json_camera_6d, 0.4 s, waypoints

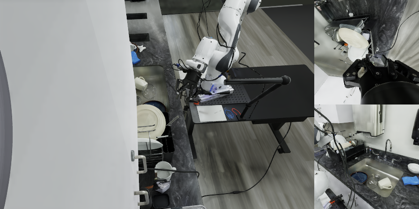R 133 -26 1022, -41 90 14, 90 38 21, 55. Camera 1069, 0 -63 -78
{"arm": {"position": [0.133, -0.026, 1.022], "rotation": [-0.136, -0.214, 0.967, 0.902, 0.377, 0.210], "gripper": 0.055}}

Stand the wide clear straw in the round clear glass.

{"arm": {"position": [0.133, -0.012, 1.006], "rotation": [-0.186, -0.203, 0.961, 0.896, 0.367, 0.251], "gripper": 0.055}}
